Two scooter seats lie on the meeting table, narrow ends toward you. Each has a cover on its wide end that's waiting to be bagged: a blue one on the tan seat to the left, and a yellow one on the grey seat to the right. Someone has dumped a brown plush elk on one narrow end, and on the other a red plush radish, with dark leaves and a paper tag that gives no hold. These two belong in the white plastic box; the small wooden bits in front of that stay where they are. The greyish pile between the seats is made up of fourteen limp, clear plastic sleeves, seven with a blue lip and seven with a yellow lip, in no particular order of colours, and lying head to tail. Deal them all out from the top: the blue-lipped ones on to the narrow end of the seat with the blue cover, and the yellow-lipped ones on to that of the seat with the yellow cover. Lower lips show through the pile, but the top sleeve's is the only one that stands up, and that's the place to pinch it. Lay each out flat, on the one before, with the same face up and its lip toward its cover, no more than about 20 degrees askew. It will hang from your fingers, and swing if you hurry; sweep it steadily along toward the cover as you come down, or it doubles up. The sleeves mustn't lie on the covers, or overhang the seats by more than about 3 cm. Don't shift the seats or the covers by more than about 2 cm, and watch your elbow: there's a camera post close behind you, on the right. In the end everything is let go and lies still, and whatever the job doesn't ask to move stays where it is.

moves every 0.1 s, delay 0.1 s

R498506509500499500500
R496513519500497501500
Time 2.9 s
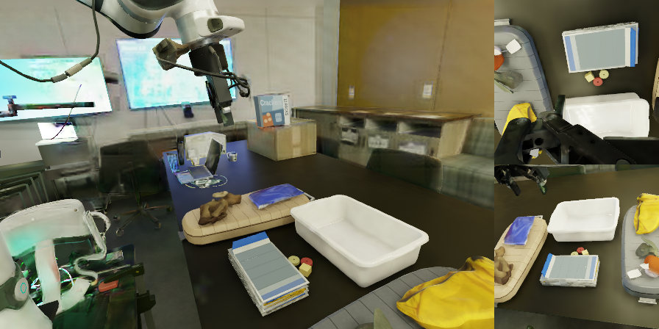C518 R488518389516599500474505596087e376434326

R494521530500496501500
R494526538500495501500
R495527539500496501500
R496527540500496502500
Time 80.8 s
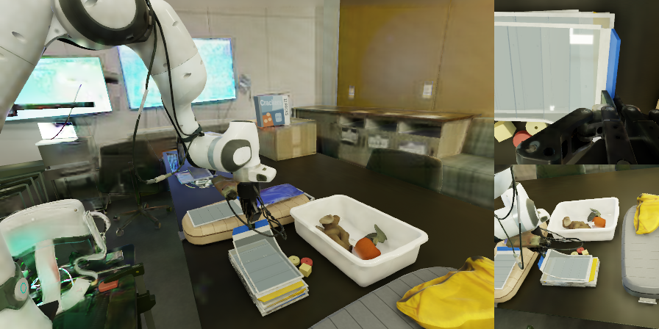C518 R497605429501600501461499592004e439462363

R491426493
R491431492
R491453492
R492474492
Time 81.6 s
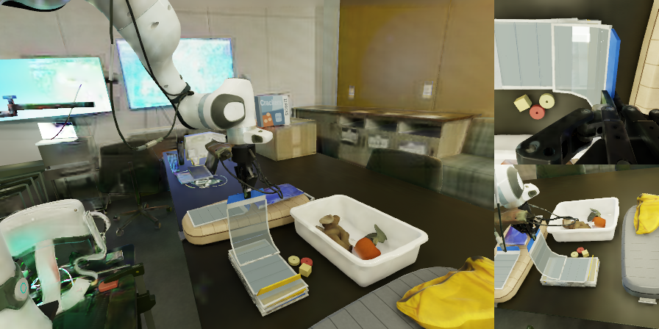C518 R495579428500600501461500592004e428448354

R499498499
R500498500
R500498501
R501498501
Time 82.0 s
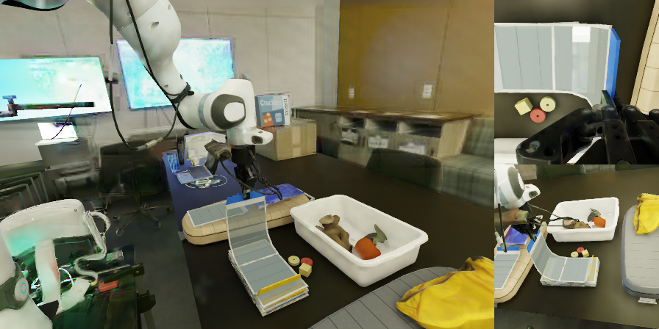C518 R494580427499600500461499592004e428448354

R501498501
R501498500
R501499500
R501499501
hold
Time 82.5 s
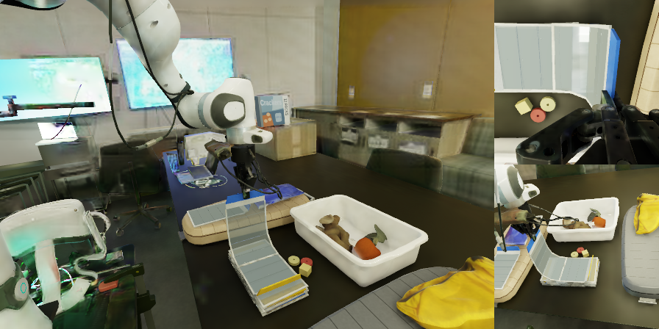C518 R494579427499600500461500592004e427448354

hold
R497491502499506500496
R493482504498511500496
R486470507497519501496
R480460510497524501496
R475455512496527501496
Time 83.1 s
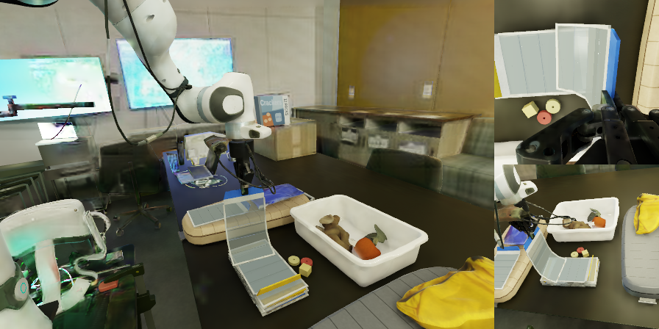C518 R493574428498600498470501595004e425446353

R474454512496529501496
R471456513496530501496
R470460513496530500496
R467466515496530500496
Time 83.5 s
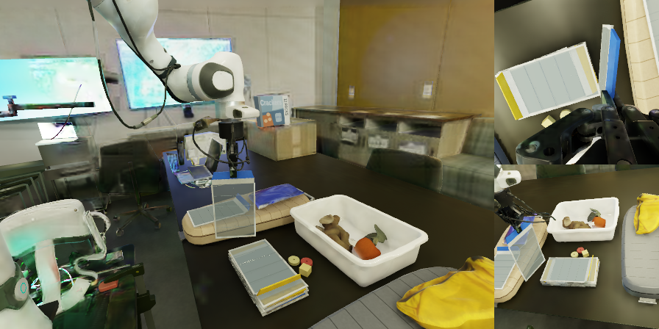C518 R484560431496600494497505600004e418442352

R464471515497530501496
R461478517497530501496
R460483517497529501496
R459489519496529501496
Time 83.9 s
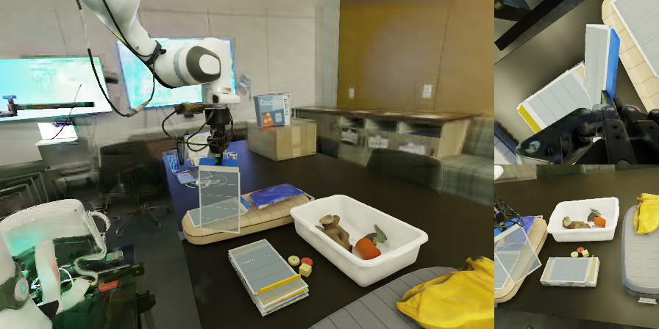C518 R473551435493599492524509597004e411440351

R457492520496529501496
R457495521496529501496
R457496521497530501496
R458496520497530501496
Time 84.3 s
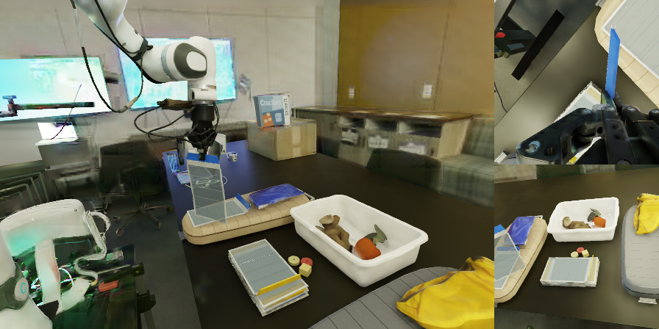C518 R459549441490599490549514586004e408439351

R458495519496530501496
R457496519496529502496
R457496521496529502496
R459500525497529501496
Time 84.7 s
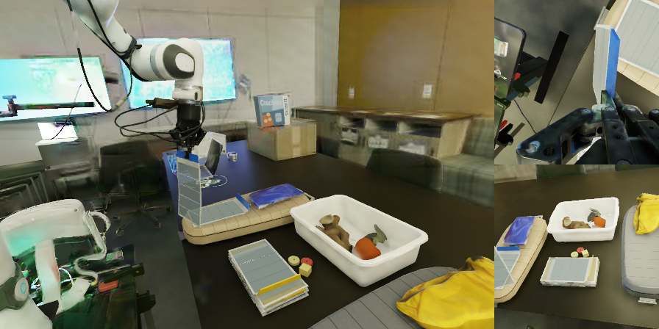C518 R446548446486598490570517569004e406439352

R461504527497530501496
R472514532497525500496
R482524536498521500496
R500534538500514499496
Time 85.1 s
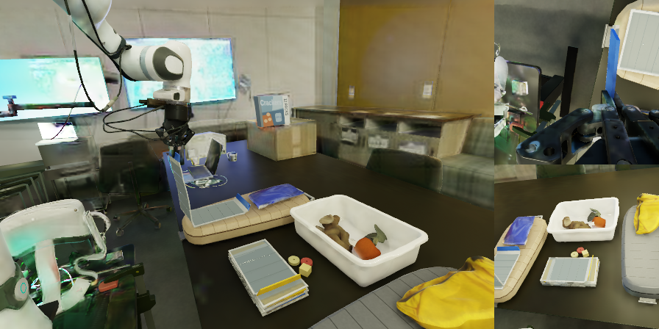C518 R434548451483598490585520549004e404439354

R514542539502509498496
R528545536502506497496
R536545533502504496496
R540543532502504495496
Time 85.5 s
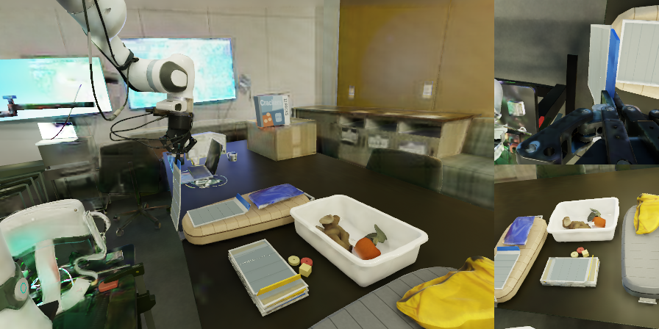C518 R435557458482598491588520543004e409443361

R541542531503503495496
R541541530503503494496
R540541529503502494496
R539542529502502494496
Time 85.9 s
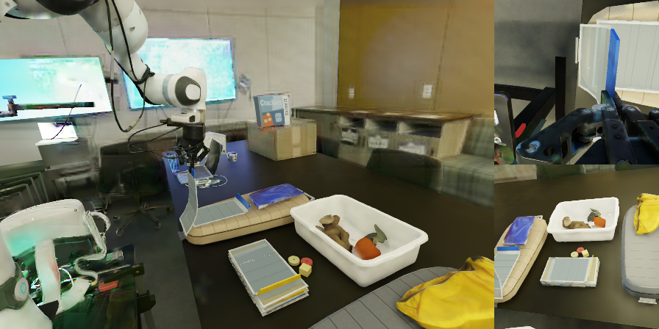C518 R445567463485599493589517542004e416449367

R539543529502502494496
R540543529502502494496
R540544529503501494496
R540545529503501494496
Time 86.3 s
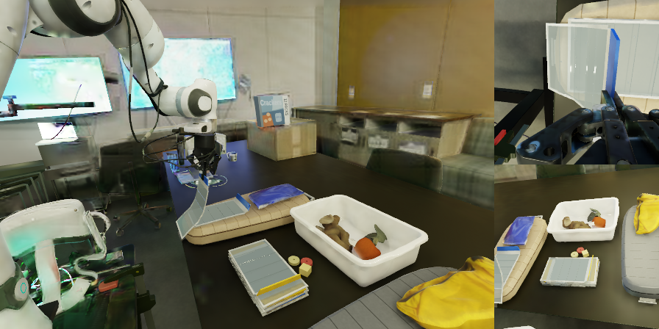C518 R455577468487599494590514541004e422456373

R540545529503501494496
R540545529503500494496
R540546529503499493496
R540547529503499493496
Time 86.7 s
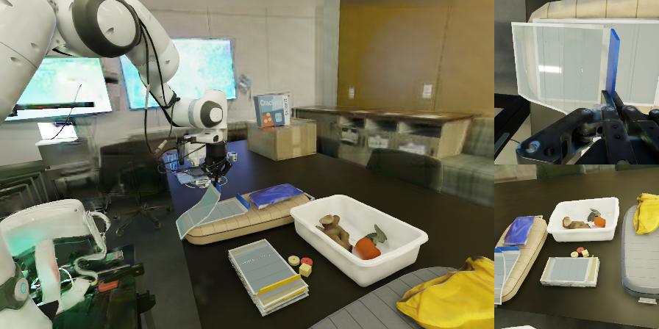C518 R465587472490599496591511540004e427465379

R540547528503499493496
R539545527502499494496
R536541525502499494496
R532537523502499494496
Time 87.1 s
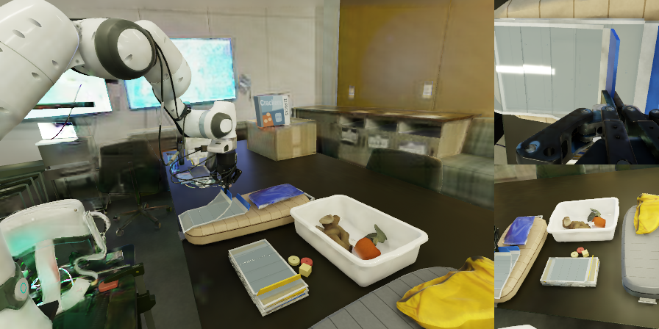C518 R474596477493600498591507540004e431474384

R524529519502499494496
R520526517502498495496
R518523516502498495496
R518522515501498495496
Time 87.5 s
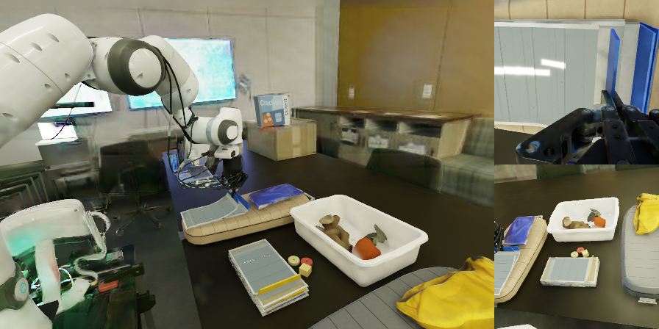C518 R479602480494600499592506540004e433482386

R517522513501498495496
R515522512501498495496
R513522510500498495496
R513522510500499495496
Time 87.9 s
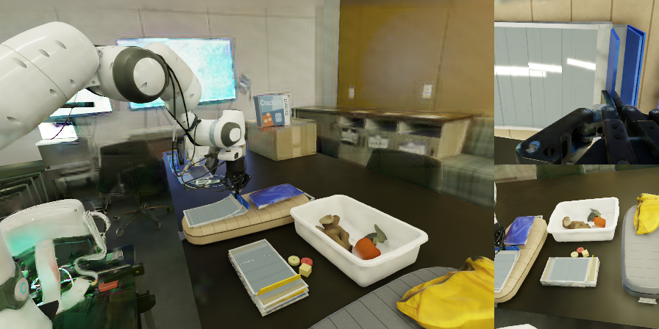C518 R482604482495600500592504540004e434485388

R513522509500499495496
R511519508500499496496
R509517507500498496496
R508515506500498496496
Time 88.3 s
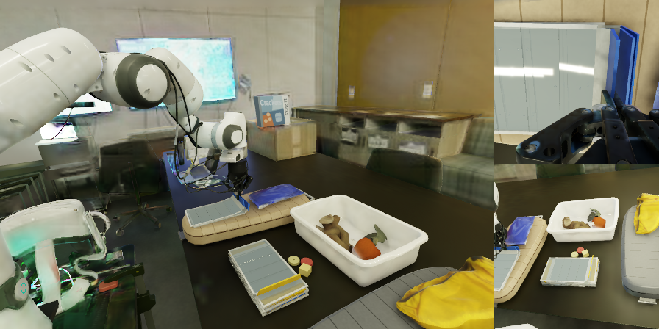C518 R484606483496600500592503540004e434488389

R506514505500498496496
R506514504500498496496
R505514504500498496496
R505513504500499497496
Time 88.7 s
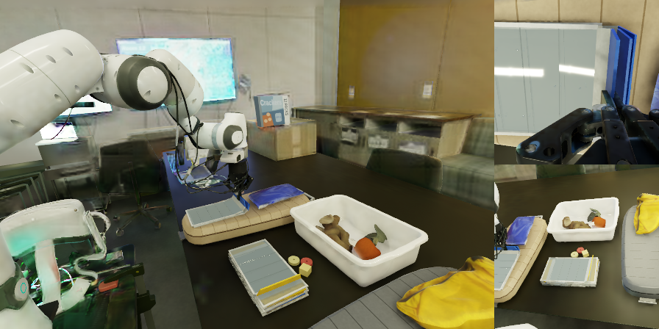C518 R485607483497600500592503540004e434489389

R504510504
R503506503
R501502501
hold
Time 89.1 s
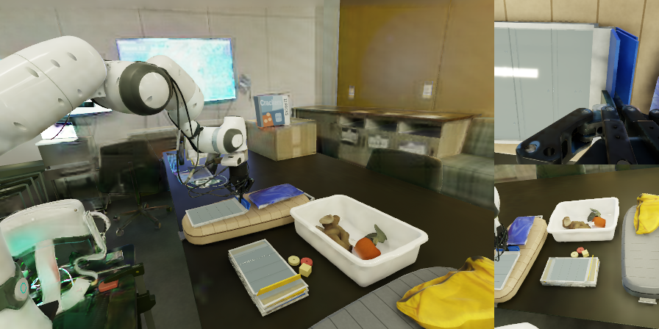C518 R486610484500600500591501541004e434492390

R499498500
R499498500
R499498500
hold
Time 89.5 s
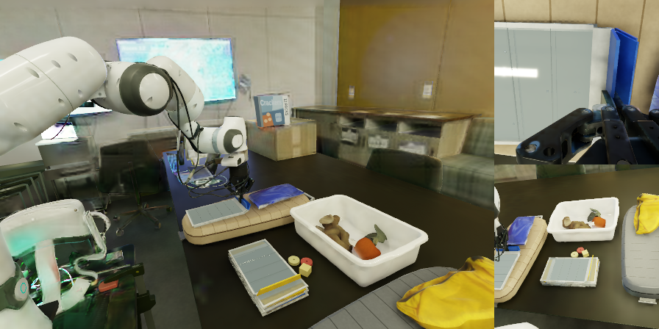C518 R486610485500600500591500541004e434492390

hold
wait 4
R499498499500501500520
R499498499500501500520
R499486499500500500519
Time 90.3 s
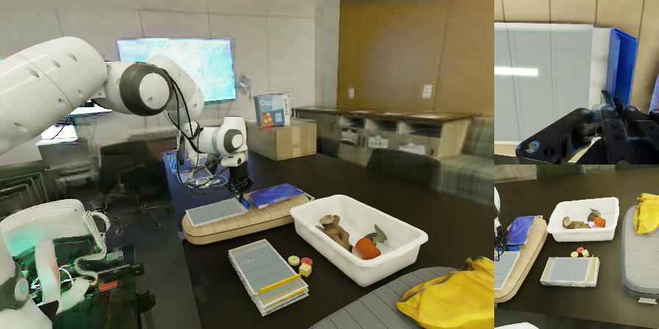C518 R486610485500600500591500541009e434492390

R499475499500500500509
R500464490500494500522
R501457479499487501522
R502467461497482502521
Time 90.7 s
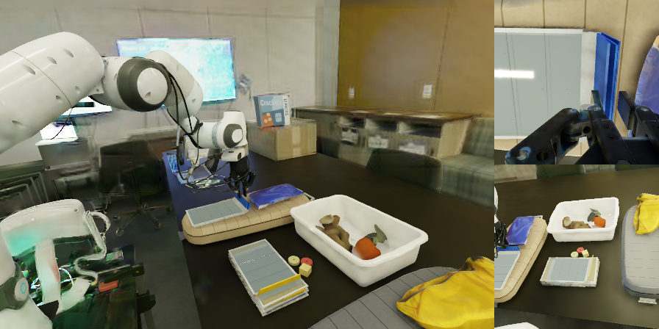C518 R488603486502600502591497542029e434488389

R504479447497480502512
R504492439496479503500
R504501438498479502500
R503504440499478502500
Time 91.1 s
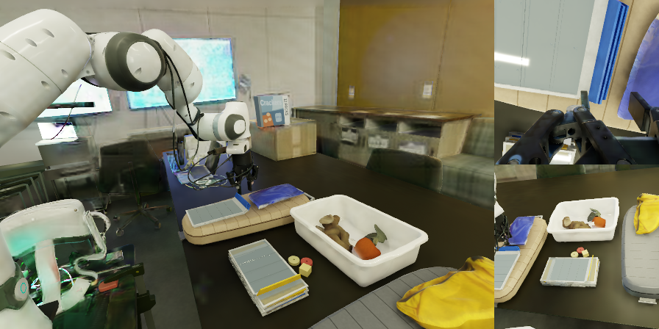C518 R492596476501600501583499556046e435479383

R502505442499478502500
R501504443499478502500
R502502445500478501500
R502502445500478501500
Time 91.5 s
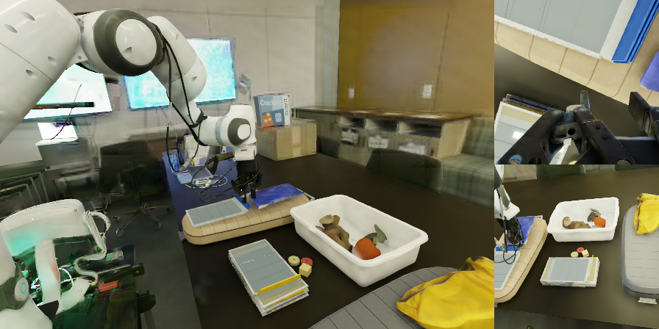C518 R496599460500600500571500570046e438472376

R503501445500478501500
R503501446500478501500
R503501446500477501500
R503501447500477501500
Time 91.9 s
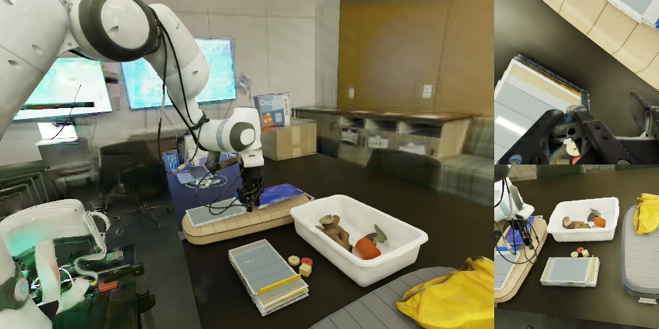C518 R499600446500600499557500582046e440467369

R503502447500478501500
R503502448501478501500
R504502448501478500500
R504501449501478500500
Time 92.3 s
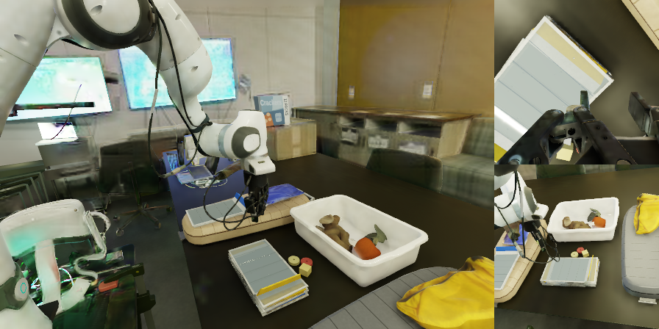C518 R503602431500600499540501592046e442464361

R504501449500478500500
R504501450500478501500
R504501450500478501500
R505501451501478501500
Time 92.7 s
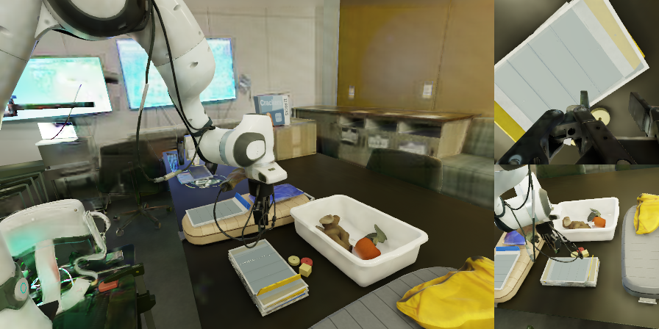C518 R507603417500600499522501597046e444461354

R505501451501478500500
R505501451501478500500
R505501451500478500500
R505502452500478500500
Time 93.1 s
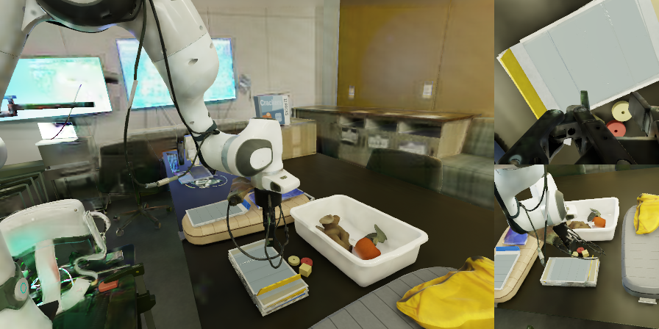C518 R511605402499600499504501600046e445460347

R505503453501477500500
R505508455501477500500
R505512456501478500500
R501510470501483500500
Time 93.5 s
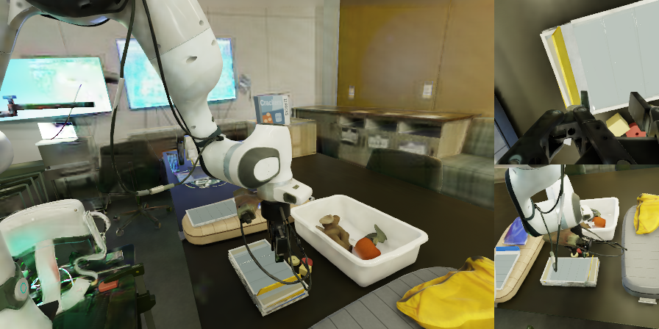C518 R514607388500600499484501599046e447459341

R500517479501484500500
R499523487501485501500
R499527490501485501500
R500522492501489501500
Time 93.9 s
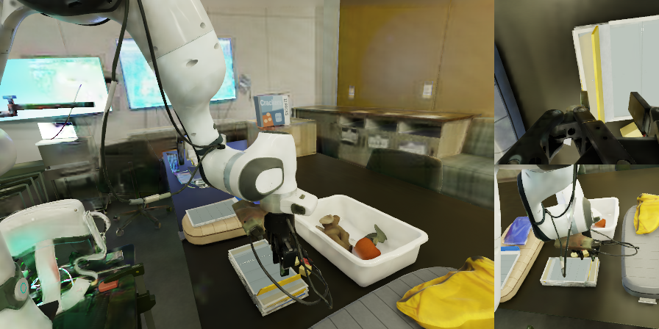C518 R515610380500600499472501596046e449460337

R502521494501491500500
R504519497501493500500
R505518499501494499500
R506517499501494499500
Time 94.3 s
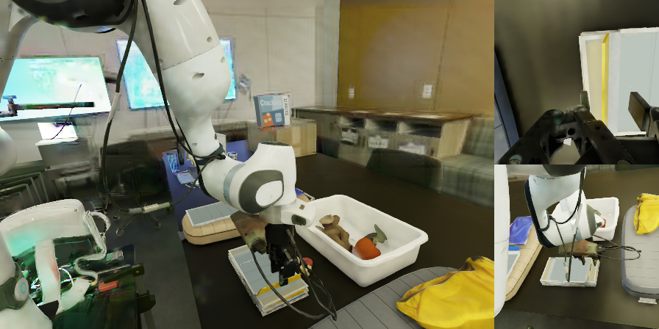C518 R514615379499600499466500594046e451463336

R506517499500495499500
R506516499500495500500
R506516500500495500500
R506516501500495500500
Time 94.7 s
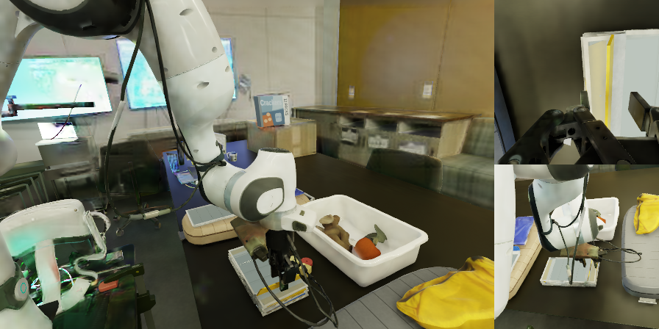C518 R514619378499600500465500594046e453465336

R506513501500495499500
R505510500500495499500
R505507500500496499500
R505506500500496499500
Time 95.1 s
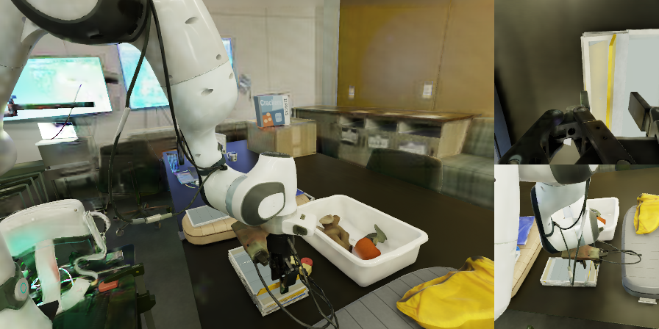C518 R514621379499600500464500593046e454467337

R505505500500496499500
R505505500500496499500
R504505500500497500500
R503504500
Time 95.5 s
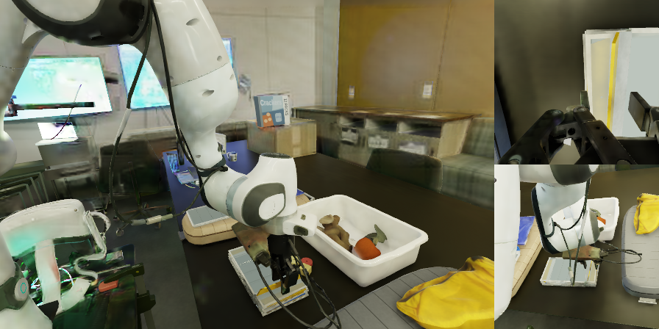C518 R514621379499600500462500593046e455467337

R502502500
hold
hold
hold
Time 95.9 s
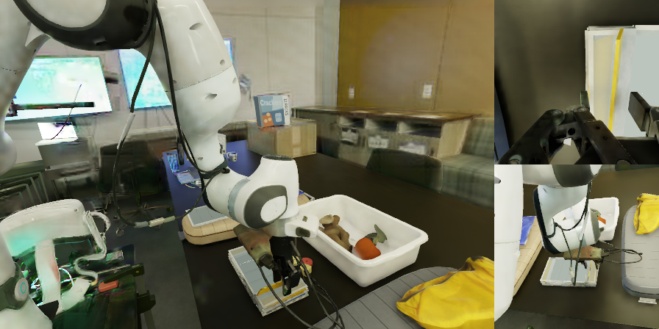C518 R515623379499600500461500592046e455469337

hold
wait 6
R499500499500500500460
R499500499500500500460
R499501499500500500460
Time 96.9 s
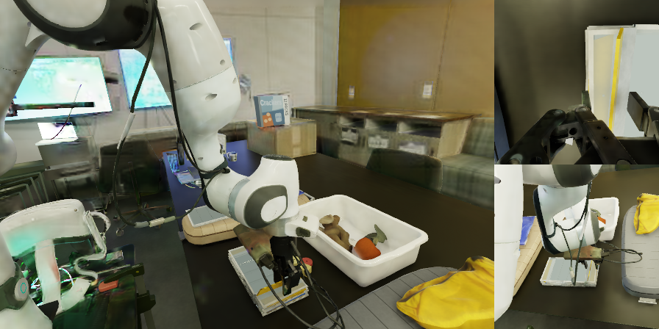C518 R515623379499600500461500592038e455469337

R499501499500500500467
R499501499500500500477
R499500499500500500487
R499493499
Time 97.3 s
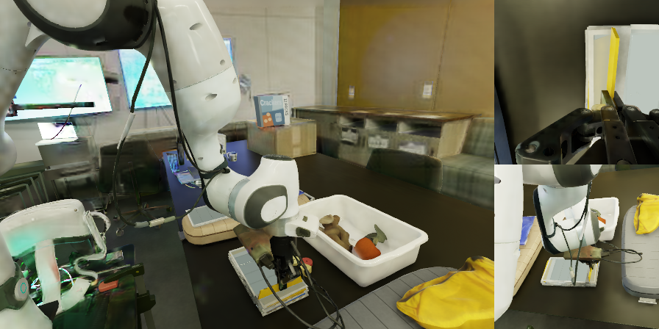C518 R515623379499600500461500592004e455468337

R499487499
R499470499
R498454499
R496437498
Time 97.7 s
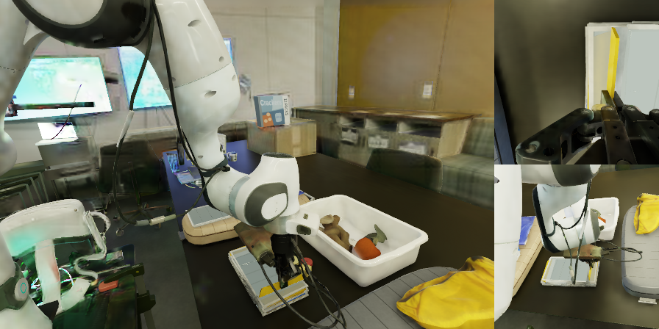C518 R516620379500600500461500592004e454467336

R493425497
R491419496
R489417495
R487422494
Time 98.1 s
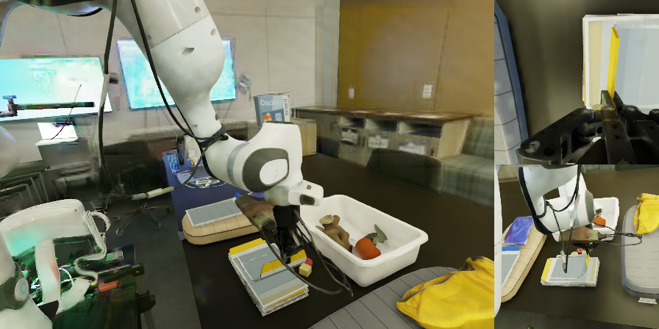C518 R518601380501600501461500592004e446457333

R487427494
R487450495
R487470496
R488487497
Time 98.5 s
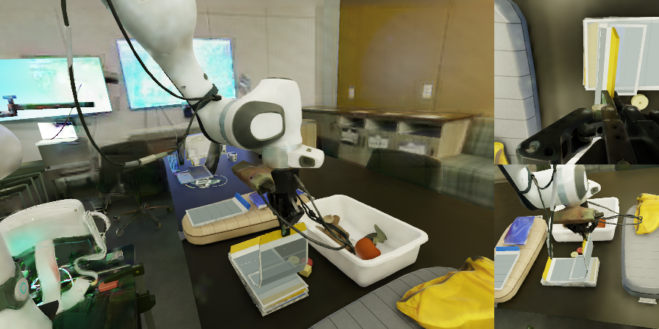C518 R518582379501600500461501592004e435447332

R489496499
R491498500
R493496501
R495495501
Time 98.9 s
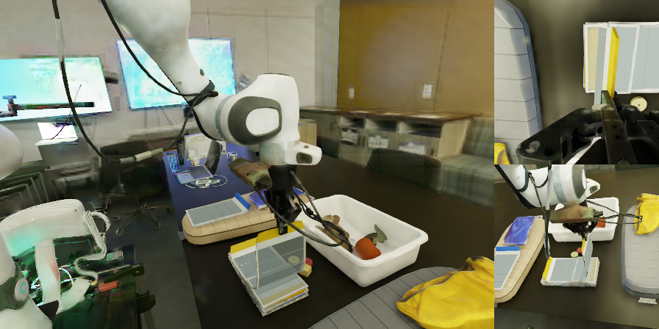C518 R516581379500600500461501592004e432446332

R496495500
R497496499
R498497499
hold
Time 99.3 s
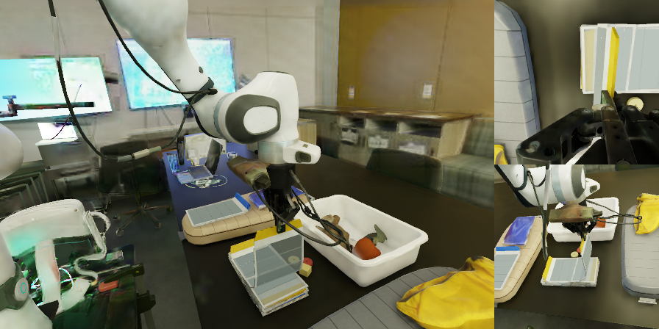C518 R515580379500600500461499592004e432445332

hold
hold
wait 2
R500493496500494501496
R499484491500489502496
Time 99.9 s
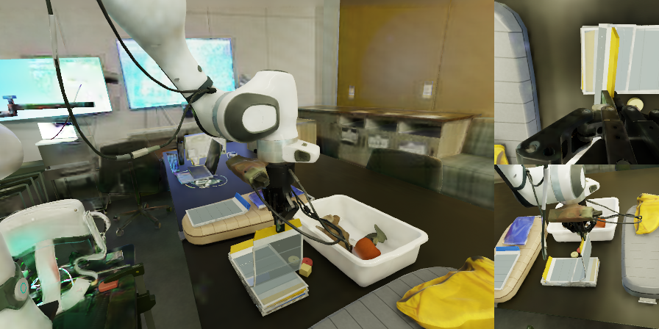C518 R515579378499600500460500592004e431444332

R498472485501482502496
R499463482501478502496
R498458479501475502496
R497457478501474503496
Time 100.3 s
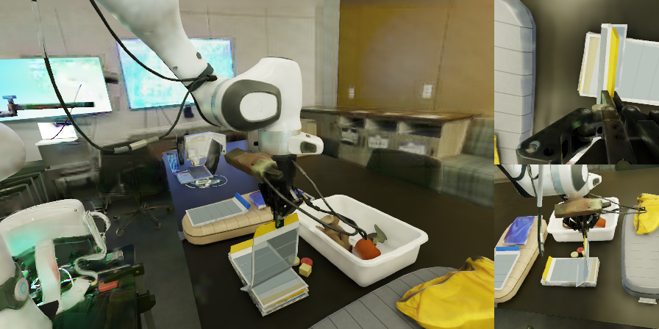C518 R514573374496600501445497583004e427442330

R497459476501473503496
R498460474502473503496
R499463471502473502496
R500466469502473502496
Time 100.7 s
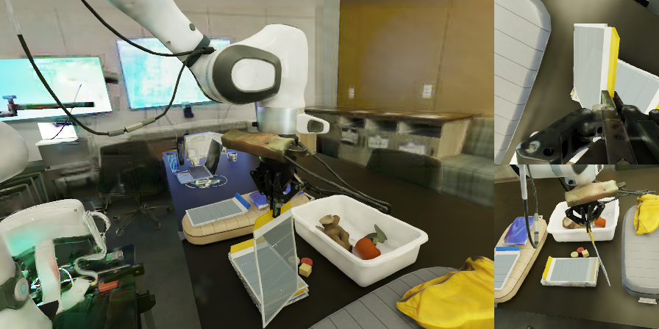C518 R511562366491600501424493564004e418438330

R500470466502474502496
R499474464502474503496
R500479461502474503496
R501483459502473503496
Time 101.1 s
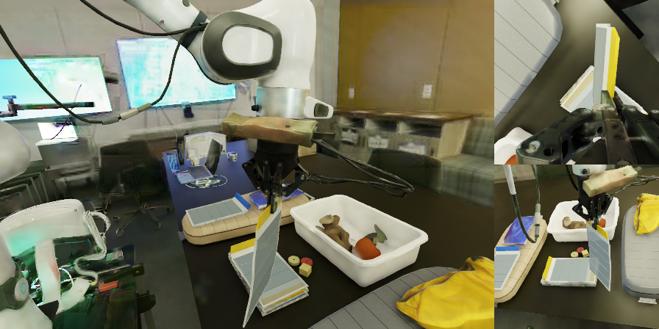C518 R509554356487599499409489540004e412436330

R501487458503473502496
R501489457503474502496
R500490456502474502496
R499491455502474502496
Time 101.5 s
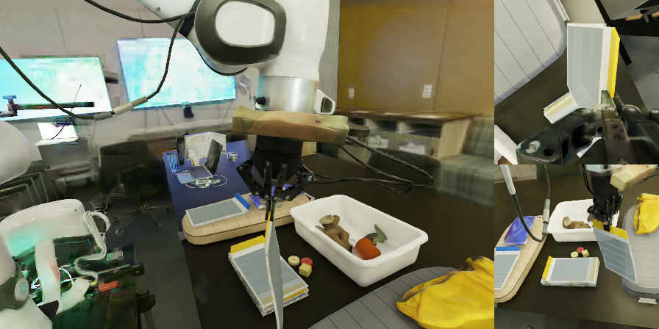C518 R507551343484599498402484513004e409435329

R500494454501473502496
R501497452501473502496
R506503452500473502496
R511508452499473502496
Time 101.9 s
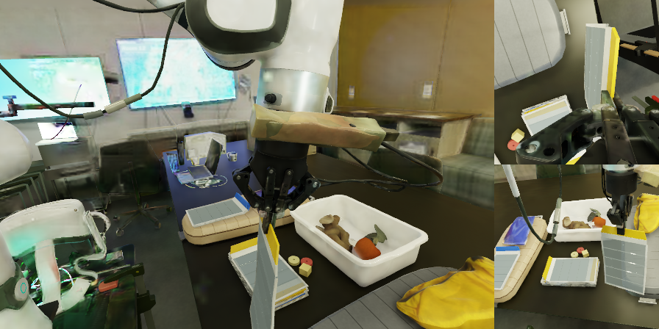C518 R505550331481598498403481485004e409435328

R521517460499480501496
R530526468499488499496
R541533481499494497496
R549537489500497495496
